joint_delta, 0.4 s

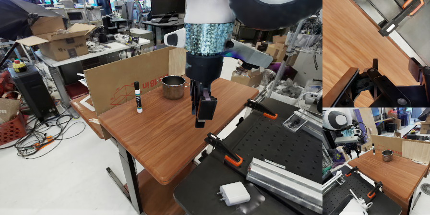R joints 23 6 1 -151 2 155 -26, 380 177 91, -4 1 -100, -75 66 4, 51. Camera 199 449 347, 63 -52 -58, -65 -76 -2

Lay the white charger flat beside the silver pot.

R537429535404473546557506
